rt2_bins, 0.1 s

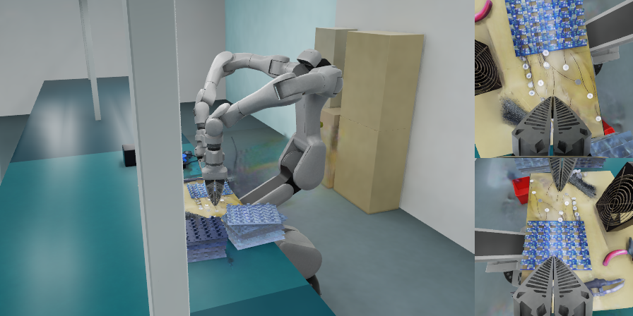R 462 -83 31, 4 42 -91, 100 -9 1, 0. L 507 172 34, 0 0 -100, -97 25 0, 1. Camera 961 1687 809, -32 -88 -34, -94 34 0

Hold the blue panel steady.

0 127 128 126 128 129 128 255 126 122 128 128 128 128 253
